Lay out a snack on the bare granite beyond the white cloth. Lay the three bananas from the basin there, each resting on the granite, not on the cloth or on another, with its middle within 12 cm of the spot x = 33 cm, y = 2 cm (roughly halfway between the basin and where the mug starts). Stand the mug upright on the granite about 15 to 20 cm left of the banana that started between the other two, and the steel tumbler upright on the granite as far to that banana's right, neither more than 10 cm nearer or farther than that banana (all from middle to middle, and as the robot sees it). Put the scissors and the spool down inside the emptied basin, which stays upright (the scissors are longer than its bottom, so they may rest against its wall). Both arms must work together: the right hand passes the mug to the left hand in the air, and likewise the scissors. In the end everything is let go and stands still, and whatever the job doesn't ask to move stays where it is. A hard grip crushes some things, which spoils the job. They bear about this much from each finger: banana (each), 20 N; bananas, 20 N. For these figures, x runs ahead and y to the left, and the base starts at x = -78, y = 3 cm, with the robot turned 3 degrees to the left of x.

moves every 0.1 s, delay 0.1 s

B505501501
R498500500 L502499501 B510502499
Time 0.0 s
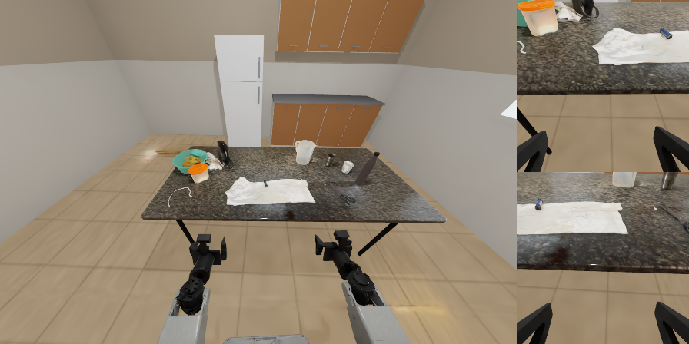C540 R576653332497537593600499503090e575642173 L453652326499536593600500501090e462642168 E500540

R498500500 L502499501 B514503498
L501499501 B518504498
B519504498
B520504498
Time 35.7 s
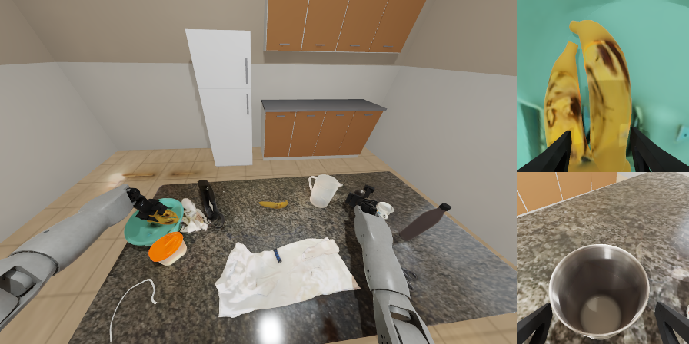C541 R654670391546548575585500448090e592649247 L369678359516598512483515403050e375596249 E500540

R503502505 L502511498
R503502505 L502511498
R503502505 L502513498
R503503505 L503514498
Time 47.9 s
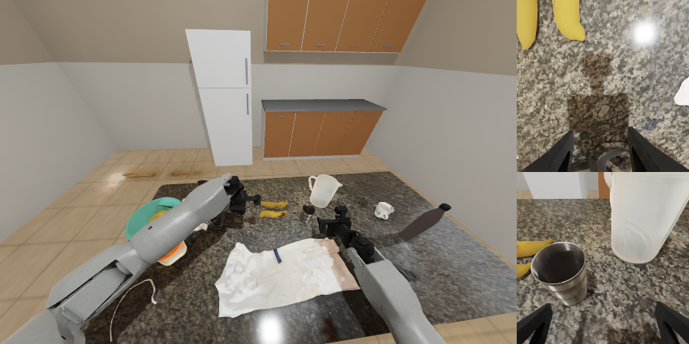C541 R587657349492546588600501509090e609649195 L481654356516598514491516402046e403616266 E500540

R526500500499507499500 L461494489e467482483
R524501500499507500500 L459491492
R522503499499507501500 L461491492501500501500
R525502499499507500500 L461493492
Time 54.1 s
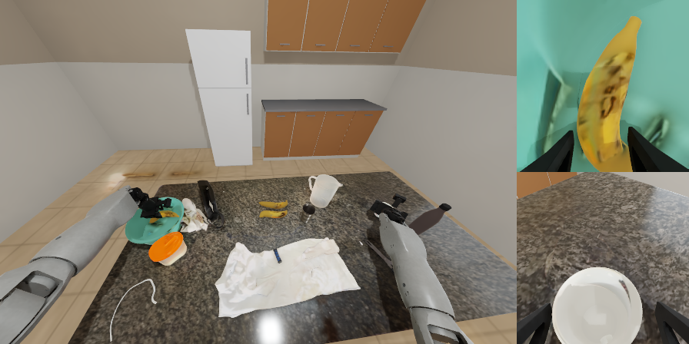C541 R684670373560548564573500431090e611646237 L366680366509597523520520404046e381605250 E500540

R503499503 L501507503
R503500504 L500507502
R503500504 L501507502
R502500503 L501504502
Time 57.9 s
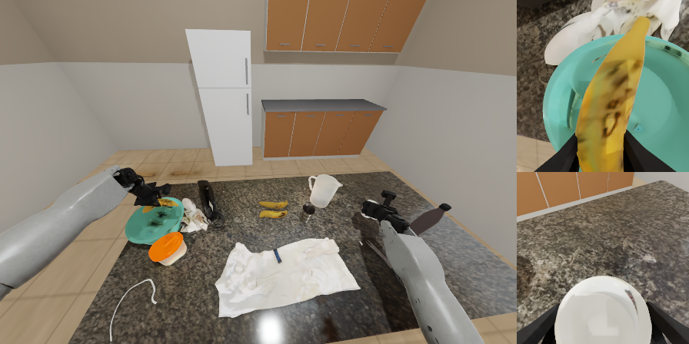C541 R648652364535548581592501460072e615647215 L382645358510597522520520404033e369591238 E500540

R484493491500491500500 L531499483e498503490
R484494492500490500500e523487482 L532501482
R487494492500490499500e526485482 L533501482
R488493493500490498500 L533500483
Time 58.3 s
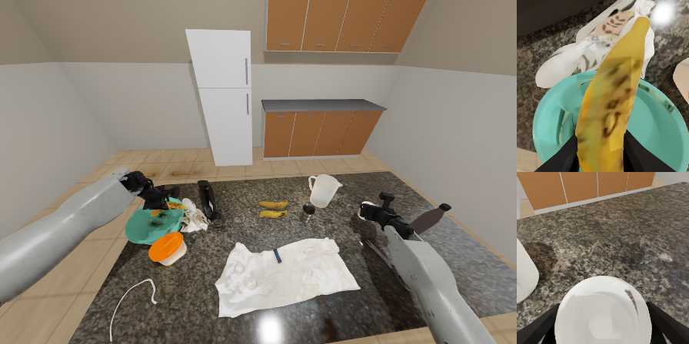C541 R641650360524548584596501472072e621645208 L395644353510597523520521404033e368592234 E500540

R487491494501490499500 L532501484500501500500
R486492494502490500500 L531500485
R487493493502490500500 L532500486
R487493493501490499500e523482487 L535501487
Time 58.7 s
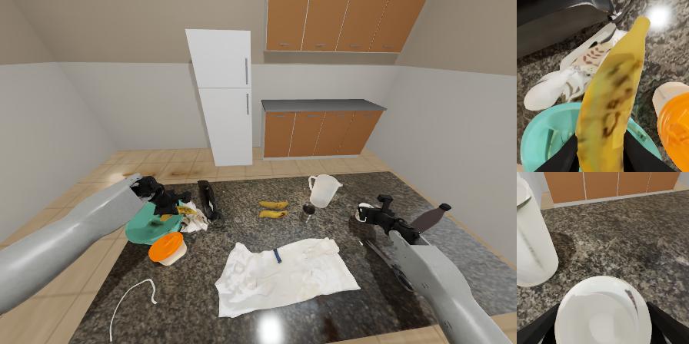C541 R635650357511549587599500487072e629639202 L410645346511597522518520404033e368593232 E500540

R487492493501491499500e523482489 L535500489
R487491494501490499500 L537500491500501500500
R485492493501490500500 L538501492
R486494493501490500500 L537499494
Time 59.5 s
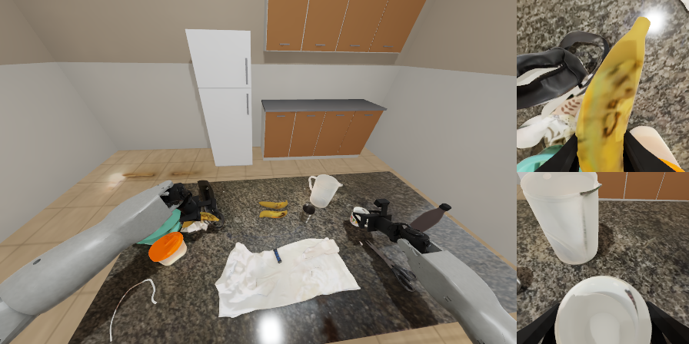C541 R624649351488549586599501513072e641629196 L435647341509597521518519403033e374601237 E500540

R486493494502490500500 L540502500500501500500
R487494494501491499500 L539499503
R486493493501490499500 L540499503
R485492493501489500500 L539501503e523519516
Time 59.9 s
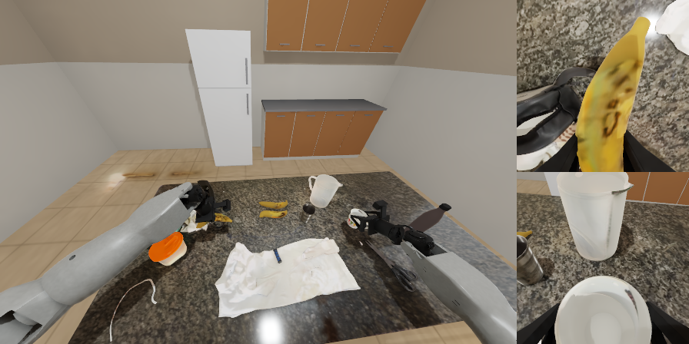C541 R619648347476549584596501527072e646624194 L450649341509597521516519403033e380608244 E500540

R486492494501490500500 L537500504e524519515
R487492495502491499500 L539504504501501498500
R486492494502490499500 L539506503
R485494493501489500500 L536505504
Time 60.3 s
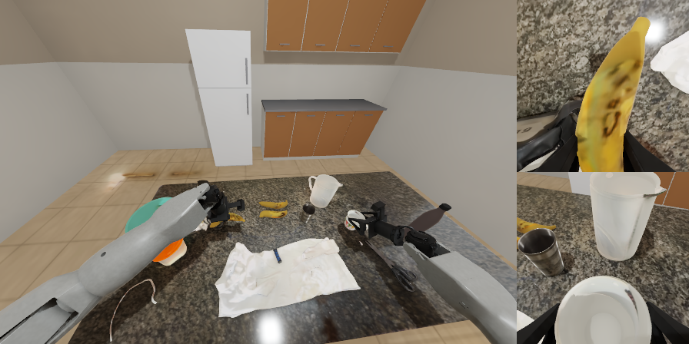C541 R612647344464549579591501541072e650619193 L466651343510597522516520403033e390615251 E500540

R485494493501490500500 L536505504
R485494494501490500500 L537506505
R484495494501490500500 L536506506
R484495493501489500500 L538508505500501499500
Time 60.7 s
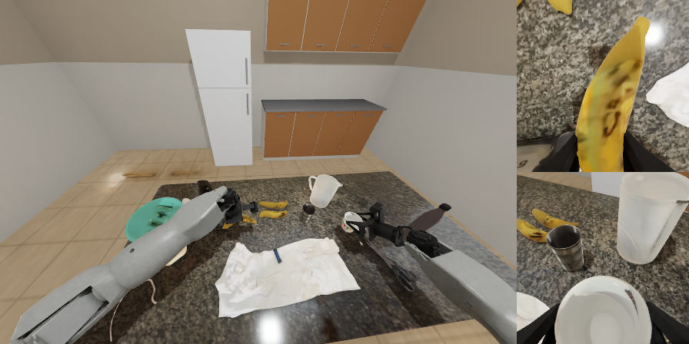C541 R606646340453549573584501554072e654614194 L479654345509597522515521403033e399621256 E500540

R485494493501489499500 L540513501
R485494494501490500500 L538512501
R485494494501490500500e506493504 L538512502
R484494493502490500500 L538513502
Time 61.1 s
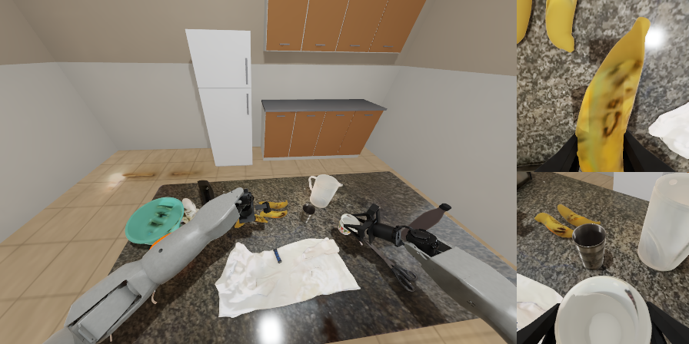C541 R602645338444549567577501564072e657611196 L491658347509597522514521403033e411628260 E500540

R485494494502490500500 L537512502
R485493494501490500500 L538512502
R484493494501489500500 L538512501499501499500
R486493495502490500500 L537512501
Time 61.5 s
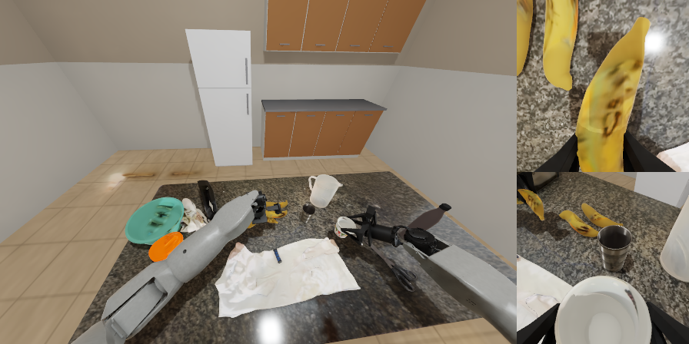C541 R595645334435549558567502574072e659608197 L504664349509597523514521403033e425634262 E500540

R486493495501490500500 L532517503
R486494495501490500500 L529522503
R487493495501490500500 L525523502e535516488
R492493499502494500500 L515515499e529515486
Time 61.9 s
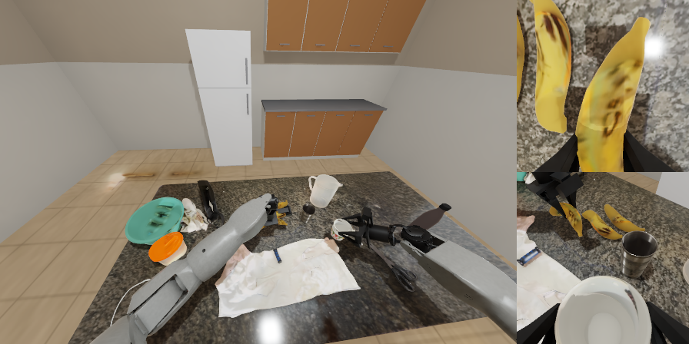C541 R589644330426549547555502584072e662605201 L518671352510597523513521403033e437638263 E500540

R494494500502496500500 L512516496
R493495498501495501500 L508517495
R493496498501495501500 L504516498500501499500
R494495499501496500500 L502513499e518511484
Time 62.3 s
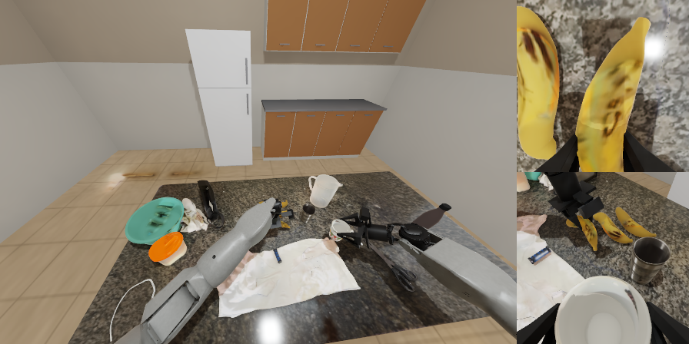C541 R586644328423548542549501587072e662604203 L521678352510597522513521403033e446643259 E500540

R496494500501497500500 L503511498e521512483
R496495500 L507511495
R495495500501497501500 L508511493
R495495499501497501500 L503508498
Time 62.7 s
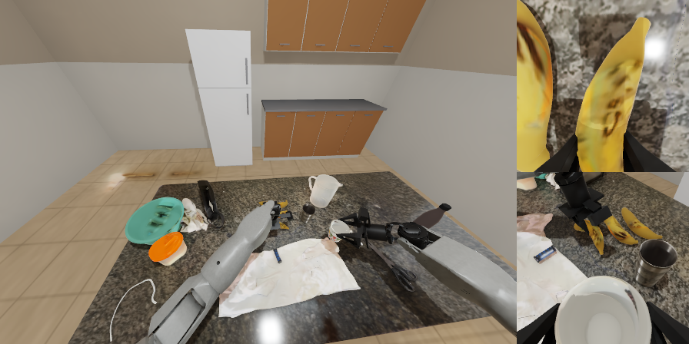C541 R585643328422549540546501589072e663603204 L521682352510597523514521403033e451646254 E500540

R496494500501497500500 L502506500e517506489
R497495501 L501505500e519507487
R498495501 L504505497
R498496500 L506504493
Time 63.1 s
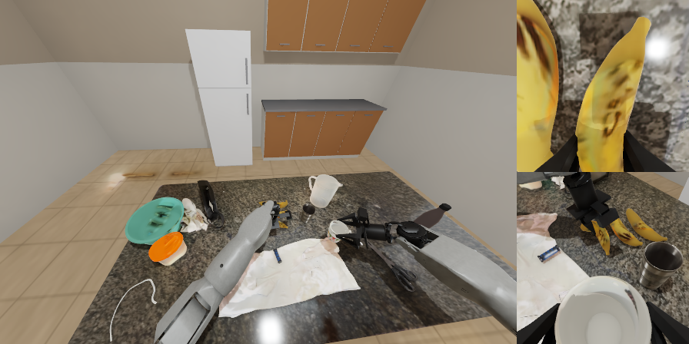C541 R584643327421549537543501590072e663603205 L521684354510597524514522404033e455647252 E500540

R498496500 L502501497
R498496500 L501500498
R498496500 L501500498
R499497501 L501501498
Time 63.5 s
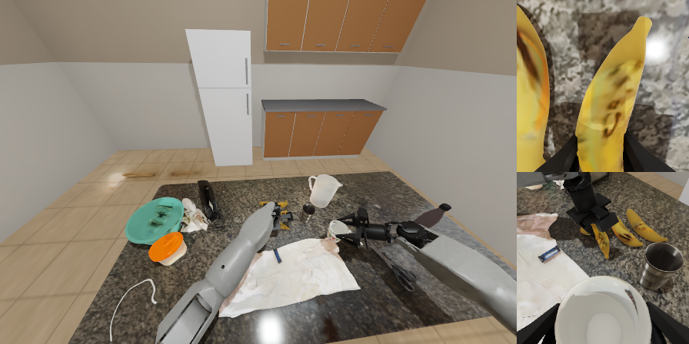C541 R584643327421549537543501590072e663603205 L522684353510597523514522403033e456648251 E500540

R500498501 L500501498
R500498501 L501500498
L500501498
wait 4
L500500499499500500514
L500499499499500500514
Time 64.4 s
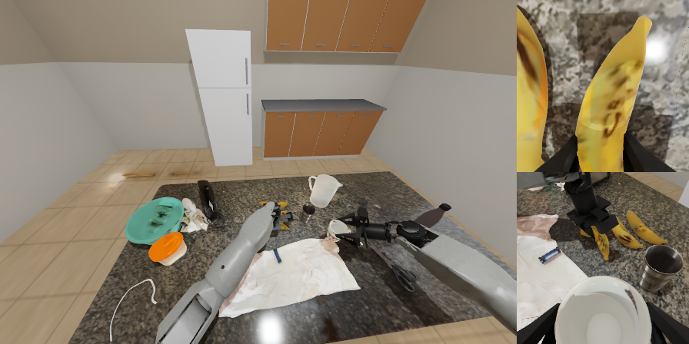C541 R583642327421548537543501590072e663603205 L522684352511597522514521403035e456648251 E500540

L500498501500500500509
L499498503e512503494
L498486502e511502496
L502476498
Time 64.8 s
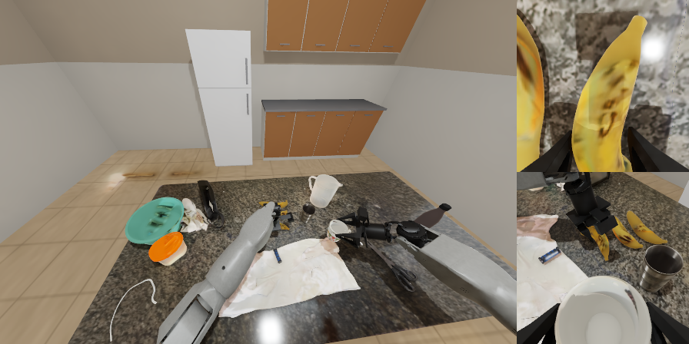C541 R583642327421548537543501590072e663603205 L522684352511597522513520403046e457648251 E500540

L501470499500502492500
L498468503500502485500
R495500501500498500500 L493473502499502481500e500506486
R489500502500497500500 L491479497499502482500e499507482
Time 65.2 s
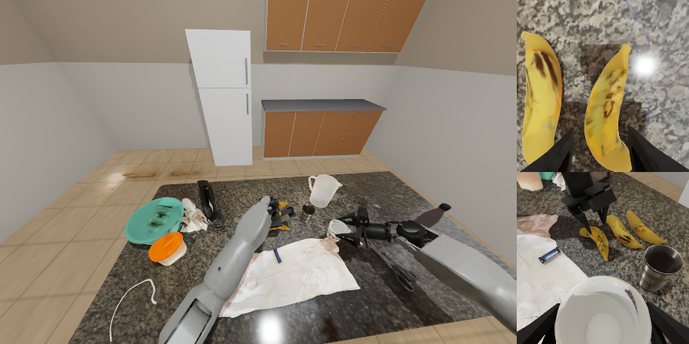C541 R583642327420548537543501590072e663603206 L524672351526594520513517402046e459649248 E500540

R480498506501495500500 L493484489498502481500
R482499505501495500500 L495491492499501489500
R480497507501495500500 L496490491499502489505
R485498506501496500500 L498492495500502493500e488500497
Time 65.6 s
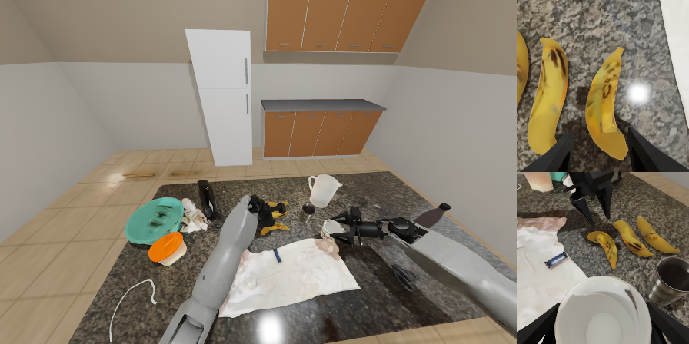C541 R577642327418548532537501593072e663604210 L519667349545587518515513402046e458651242 E500540

R480498507500495500500 L492491495499501490510e484501494
R483500505499496499500 L491496498500500495508
R478498508500495500500 L488492497500500492505
R484498506500497500500 L492496498500500495500
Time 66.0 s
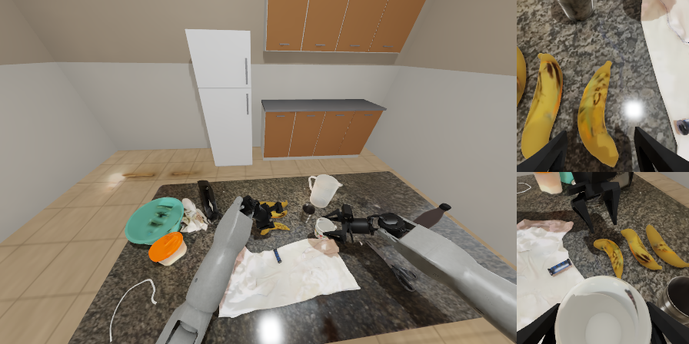C541 R569642329415547526529500596072e660609216 L519663346558580516514510401057e455652239 E500540

R483498507500497500500 L495497494499501494500e487500495
R475500506500494499500 L491494494499501491508e485500493
R466502507499492499500 L485491492499502487508
R467496510500493501500 L485493493499501489505
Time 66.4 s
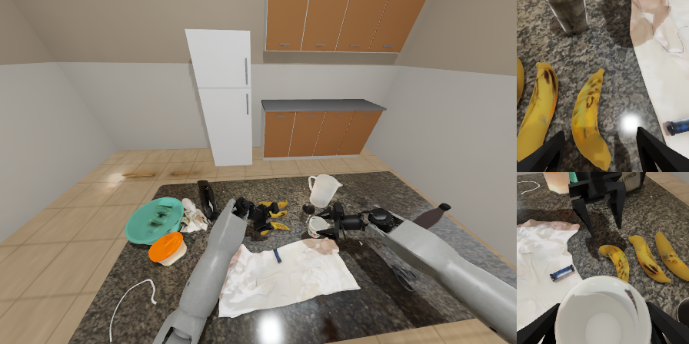C541 R561642330414547519522500598072e656613223 L518661343568572514512507401062e452653236 E500540

R467495511500493500500 L489493491499501489509
R467497512500492499500 L492488491499502487508e491501489
R469497511500493500500 L494489491498502488505e488500491
R466496510500493501500 L491489494499501489509
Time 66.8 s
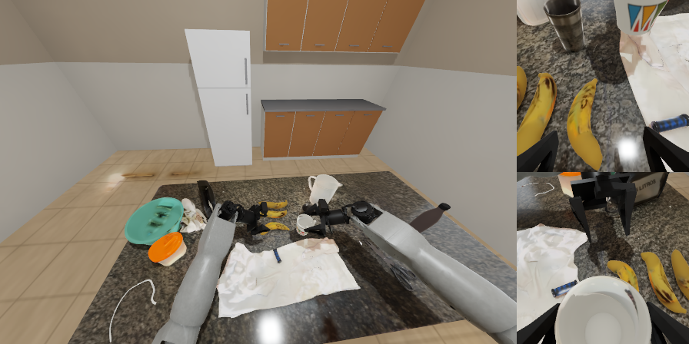C541 R548642333412547509510499599072e649620233 L514656340581558511511503401072e451654231 E500540

R467499508499493500500 L491488495499501488508
R469498509500494500500 L494487495499501488505
R480499507500496500500 L499493497499501493500e491499498
R484498505500497500500 L501493498499501495508e487498501
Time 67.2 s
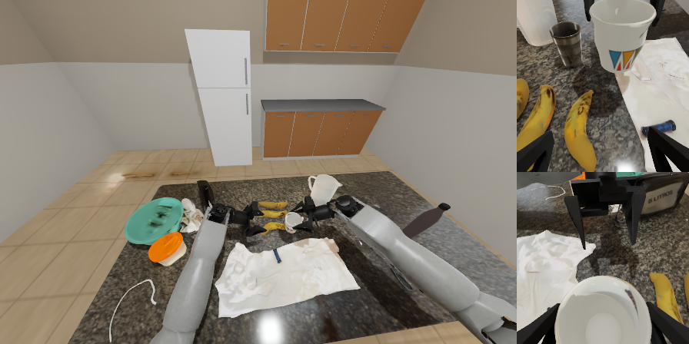C541 R536641335411546501500499600072e641625242 L510651338589545510511501401080e449654228 E500540

R485501504499497499500 L498493499499501495508
R484501503499497499500 L493492502500500495505
R485500503499497500500 L496494501500500496500
R487501501 L499495500500500497500e490498501
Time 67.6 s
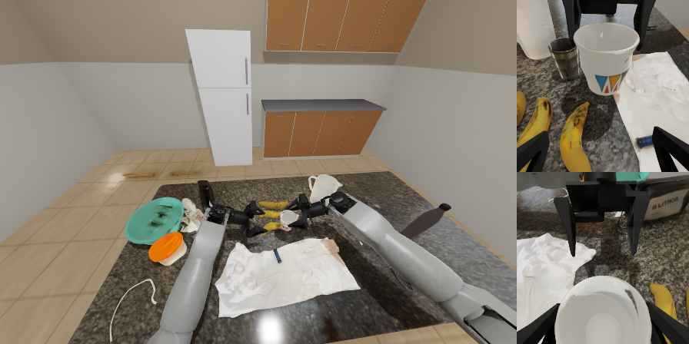C541 R532641337411546498497499600072e638626246 L511649337592538509509500400087e448654228 E500540

R490502502499498499500 L500497499500500497500e488498501
R491502501 L498498500500501498500
R490501501499498499500 L494497502500500498500
R490500501 L496496502
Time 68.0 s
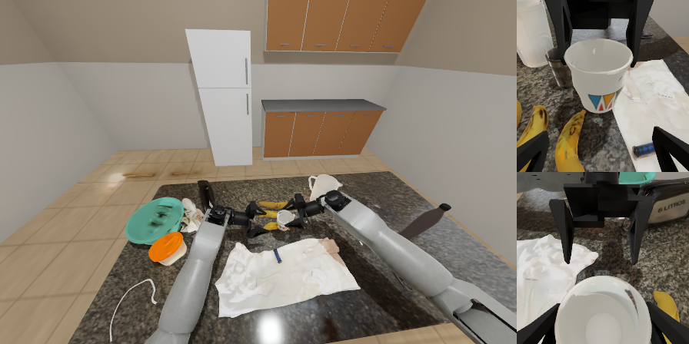C541 R529641337412547494493499600072e635627249 L512647335594533507508499400087e446654227 E500540

R492501501 L499497501500500499500
R495502499 L499498500e492498502
R498503499 Le492498502
R498503499 L495500503
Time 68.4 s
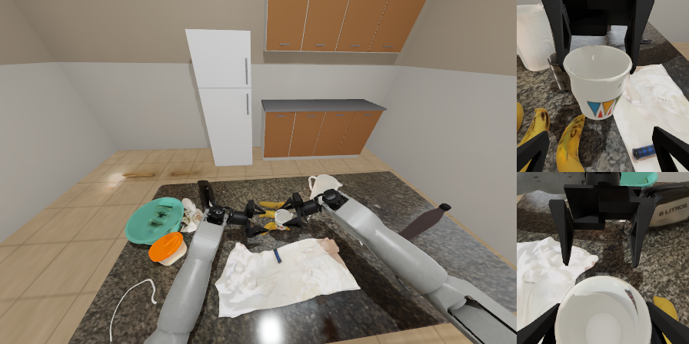C541 R526640338412546493491499600072e633627251 L512646336595531507508499400087e445654227 E500540

R498503499 L497500503
R498503499 L498499502
R499502499
hold
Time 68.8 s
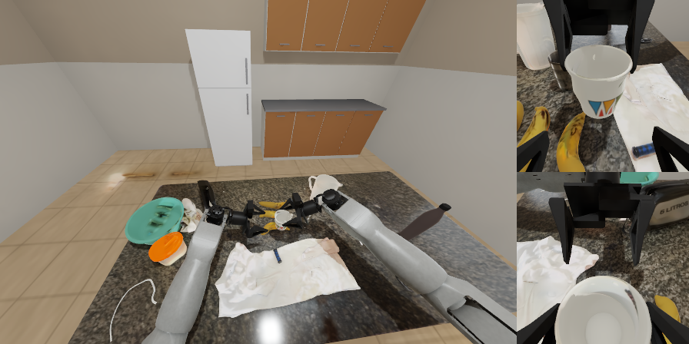C541 R526641337412547493492500600072e633627251 L511646336595531507508499400087e444654227 E500540

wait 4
L508502501
L516504502
L525506502500500499495
L529506502501500498495
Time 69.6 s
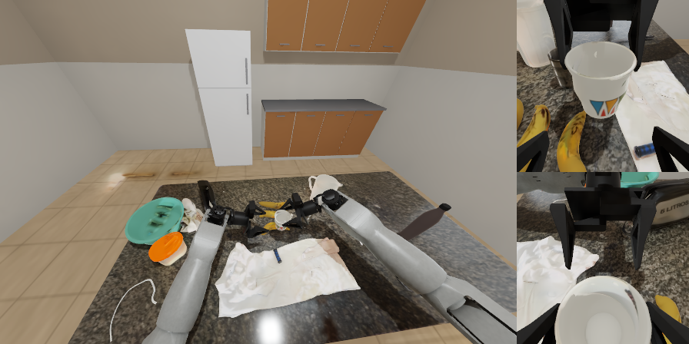C541 R526641337412547493492500600072e633628251 L512648336594533508509499400087e444654227 E500540

L527505502
L521504502
L516502502
L514502501
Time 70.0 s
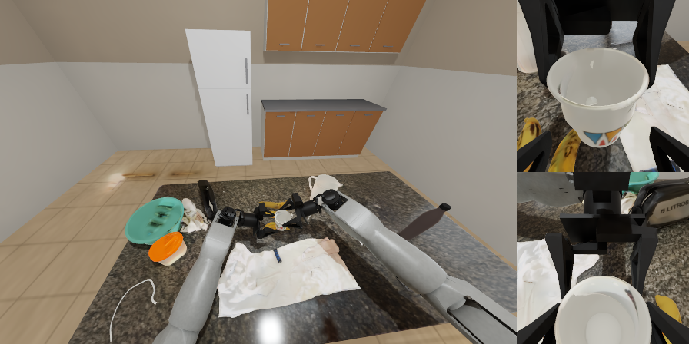C541 R526641337412547493492500600072e633628251 L522651337595531507508499400083e450654228 E500540

L512501501
L510501501
L510500501
L510501501
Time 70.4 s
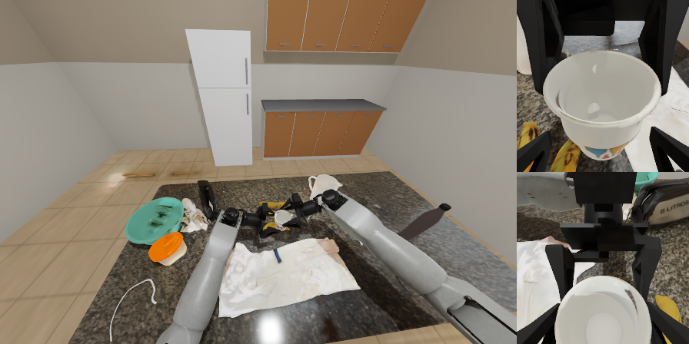C541 R526641337412547493492500600072e633628251 L525652338595531508509500400083e452654229 E500540

L510501501
L508500501
L506499500500500499494
L503498501500500499494
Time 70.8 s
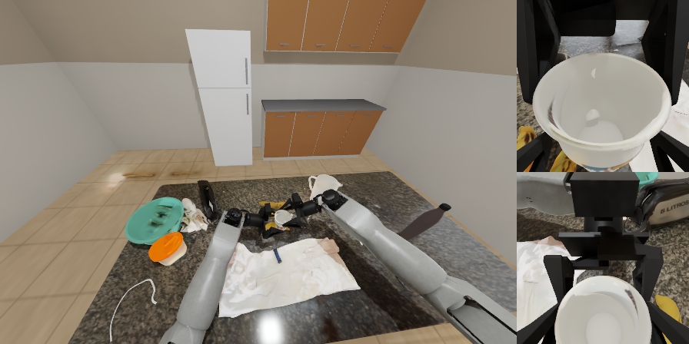C541 R526641337412547493492500600072e633628251 L528653338595531508509499400081e454655229 E500540

L502499501500500500488e497499502
L502498501500500500488
L502498500500500500488
L499499500500500499488
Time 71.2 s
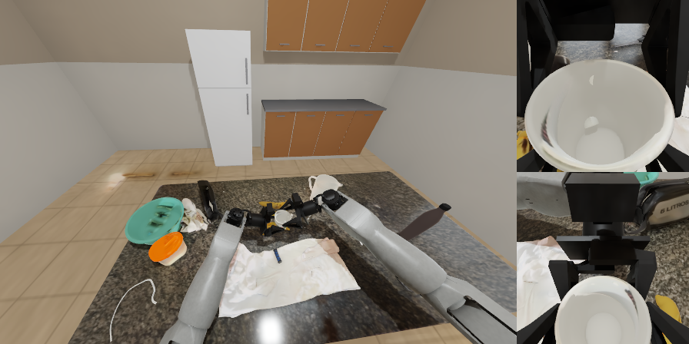C541 R526641337412547493492500600072e633628251 L530653338595531508508500400066e454655229 E500540

L500500499500500500488
L501500499500500500494
L500499500500500500494
L499500500500500500494
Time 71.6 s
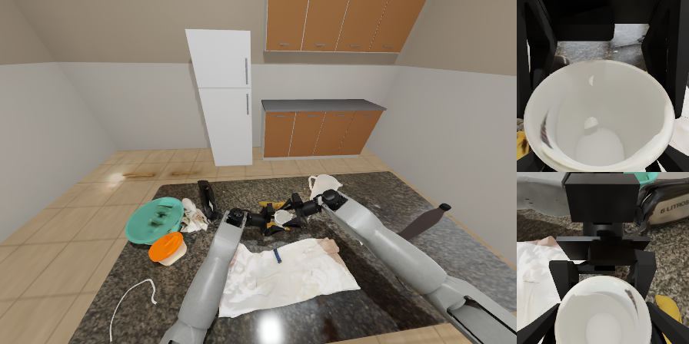C541 R526641337412547493492500600072e633628251 L530653338595531508508500400065e454654229 E500540

L500500500500500500504
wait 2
R500499500500499501514
R500499500500499500511
R500499501500500500506
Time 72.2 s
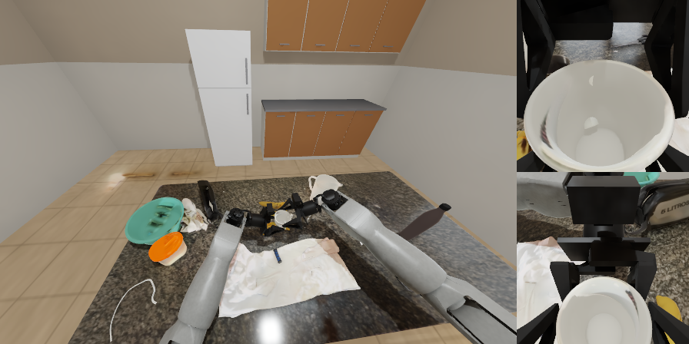C541 R526641337412547492492500600076e633628251 L530653338595531508508500400065e454654229 E500540

hold
R511495500 L501498500
R521490501
R533486501 L495500502500497499500
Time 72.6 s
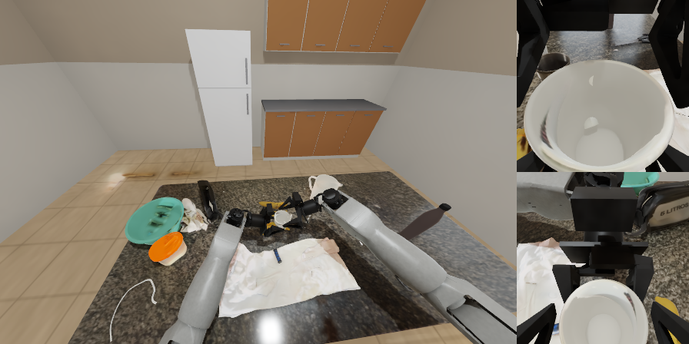C541 R527639338412546492491500600083e634627251 L530654338595532508508499400065e453655229 E500540

R538487500 L490502504500494499500
R536489498 L488503504500493500500
R535493495500502499500 L485507504499492500500
R536495492500505498500 L481507506499489500500
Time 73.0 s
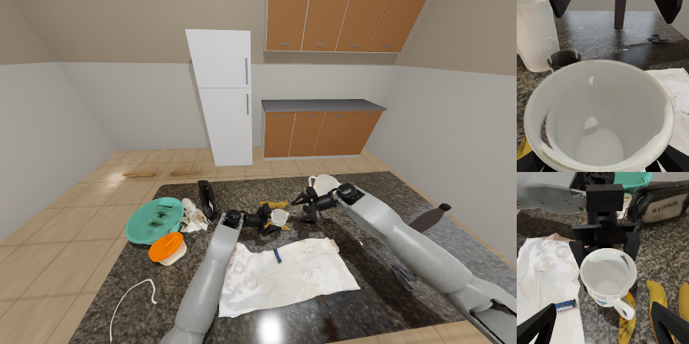C541 R539634339412546493492500600083e640622249 L526653340594531514515500401065e453655227 E500540

R537498490499506498500 L479508508499488500500
R537502488498508497500 L479509506500488500500
R536504486498509497500 L480509506500488500500
R535506483497508497500 L482506506500488500500
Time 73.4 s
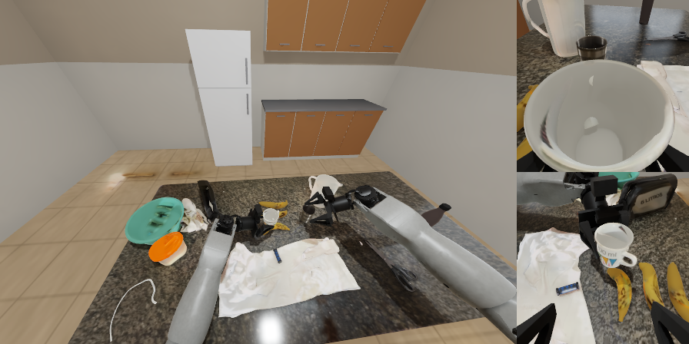C541 R555631337412548502502500600083e651615239 L517657343590532531533500405065e453656220 E500540

R536509484497509497495 L481507507499488500500
R534508485497509497500 L481507506499488499500
R523507487498505498500 L489504503500493499500
R523508487498505497500e511487479 L490504503500494499500
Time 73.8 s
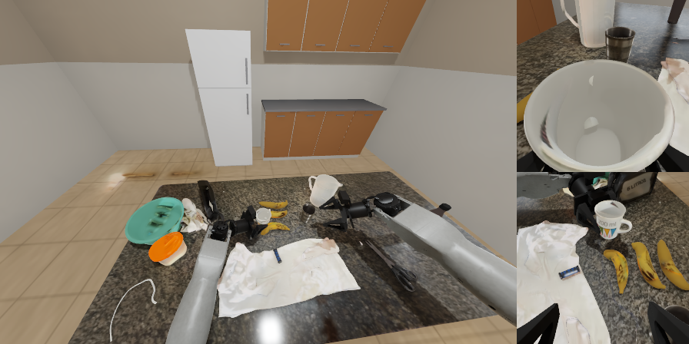C541 R566631333414550511513501599077e659608229 L509660346584532544547499412065e455657214 E500540

R523505489498506498500e510486477 L485505507500491500500
R521503489498506499500 L490503504500493500500
R521509487497505498500 L488505503500492500500
R516506490498504498500 L493503502500495500500
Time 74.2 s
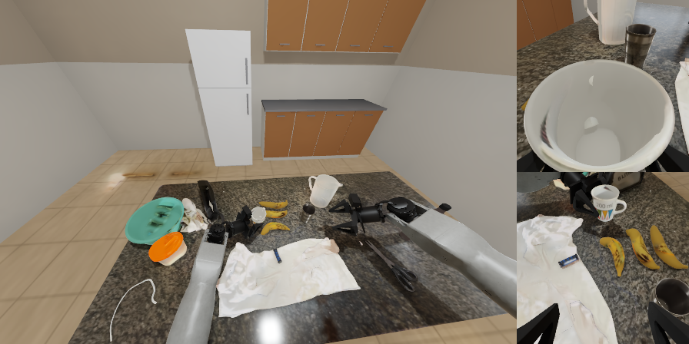C541 R576632330417553517522502598077e663602221 L503661348578532554557499418065e457657211 E500540

R517505489498504498500 L491503504500493499500
R515504491499504499500 L493502502500496500500
R517503491499504499500 L487504505500492500500
R515506490498504499500 L492503503500495500500
